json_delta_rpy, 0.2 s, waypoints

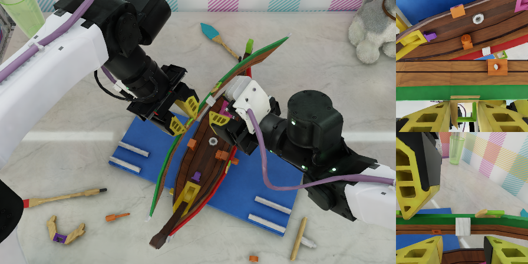R 333 -24 191, 62 73 -27, 78 -59 19, 35. L 302 40 199, -18 -52 -84, 79 -59 19, 23. Camera 12 2 714, 46 3 -89, 1 -100 -2

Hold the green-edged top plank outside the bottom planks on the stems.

{"right": {"position": {"x": 9.4, "y": 10.8, "z": 1.1}, "rotation": {"roll": 1.2, "pitch": -0.8, "yaw": -0.4}, "grip": 0.38}, "left": {"position": {"x": -0.2, "y": 0.1, "z": 0.0}, "rotation": {"roll": 0.0, "pitch": 0.1, "yaw": 0.0}, "grip": 0.00}}
